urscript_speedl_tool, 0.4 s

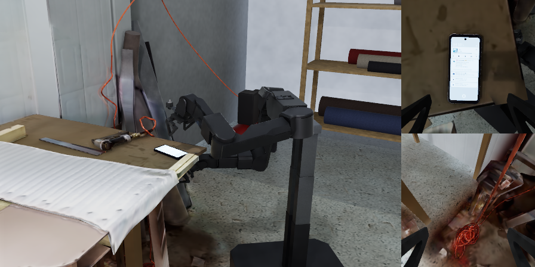R -133 1030 2128, -84 54 -3, -12 -13 98, 99. L -106 670 1870, -30 92 25, 64 0 77, 100. Base. Camera 790, 0 34 94, 100 0 0

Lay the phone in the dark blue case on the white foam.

speedl(in_tool([0.000, 0.000, 0.000, 0.00, 0.00, 0.00]), a=5) # right
rq_move(2) # right
speedl(in_tool([0.000, 0.000, 0.000, 0.00, 0.00, 0.00]), a=5) # left
rq_move(2) # left
set_base([0.051, 0.010, -0.031])
